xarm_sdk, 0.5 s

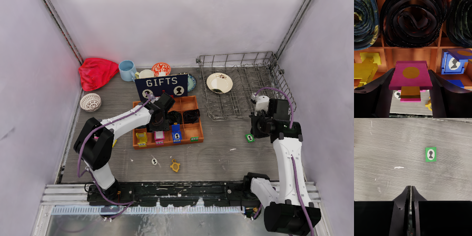R 214 -313 195, 56 9 -82, 18 -98 1, 0. L 282 98 79, 34 4 -94, 10 -99 -1, 47. Camera -167 -5 978, 50 1 -87, -1 -100 -2
right.set_servo_cartesian([214.0, -313.0, 194.5, 179.3, -34.6, 10.6])
right.set_gripper_position(0)
left.set_servo_cartesian([281.8, 98.3, 79.4, -179.6, -20.3, 5.7])
left.set_gripper_position(471)

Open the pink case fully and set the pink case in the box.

right.set_servo_cartesian([213.9, -313.0, 194.5, 179.3, -34.5, 10.6])
left.set_servo_cartesian([282.6, 99.5, 55.6, -179.4, -20.1, 5.7])
left.set_gripper_position(6)
